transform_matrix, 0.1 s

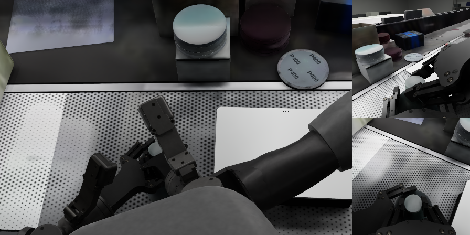R 415 -21 192, 78 15 -61, 19 -98 0, 31. L 420 -27 165, 46 -89 -8, -89 -46 0, 58. Camera 4 -4 948, 52 -8 -85, -29 -95 -9
right matrix: 0.602 0.188 0.776 0.415 0.117 -0.982 0.147 -0.021 0.790 0.002 -0.614 0.192; gripper: 0.031
left matrix: 0.031 -0.890 0.456 0.420 -0.069 -0.457 -0.887 -0.027 0.997 -0.004 -0.076 0.165; gripper: 0.058

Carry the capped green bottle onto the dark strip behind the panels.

right matrix: 0.602 0.187 0.776 0.414 0.116 -0.982 0.147 -0.019 0.790 0.002 -0.614 0.192; gripper: 0.020
left matrix: 0.036 -0.886 0.462 0.421 -0.076 -0.463 -0.883 -0.026 0.996 -0.003 -0.084 0.163; gripper: 0.072
